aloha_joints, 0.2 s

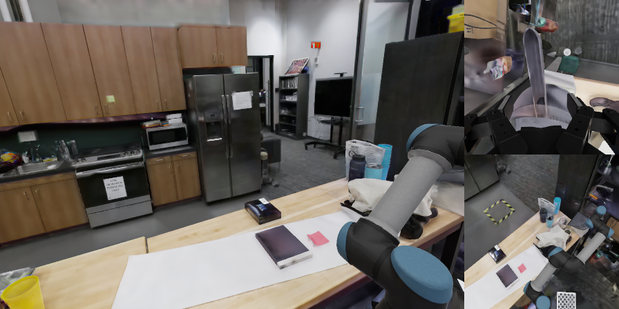R joints -225 -40 29 -92 -88 -278, 713 -506 316, 19 -14 -97, -78 58 -24, 70. Camera -549 255 677, 89 34 -30, 34 -94 -6
[-3.922, -0.707, 0.510, -1.613, -1.538, -4.852, 0.82]

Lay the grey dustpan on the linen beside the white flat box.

[-3.936, -0.692, 0.489, -1.600, -1.534, -4.867, 0.83]
